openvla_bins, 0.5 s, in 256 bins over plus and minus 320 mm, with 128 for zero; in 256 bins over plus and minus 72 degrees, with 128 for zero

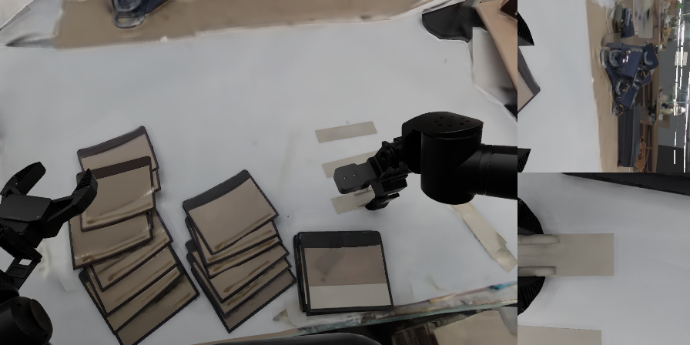R 272 60 767, 0 44 90, -28 -86 43, 41. L -359 -15 584, 15 -74 66, 99 12 -8, 94. Camera 720, 0 -45 -89

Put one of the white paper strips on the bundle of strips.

128 124 119 128 128 128 93 128 128 128 128 128 128 255
